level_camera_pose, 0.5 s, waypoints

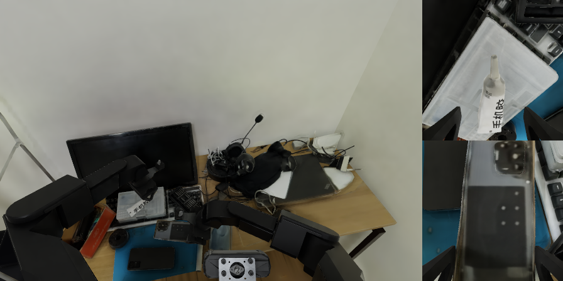R -86 874 386, -54 84 2, 4 0 100, 75. L -264 831 517, 0 100 1, 72 1 -69, 61. Camera 946, -1 72 69, 100 1 0
R478718347446584502504500600075 L434708379500600501572501431061

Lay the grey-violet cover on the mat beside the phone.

R465723351447584494489500599058 L433714378500600501568500426052
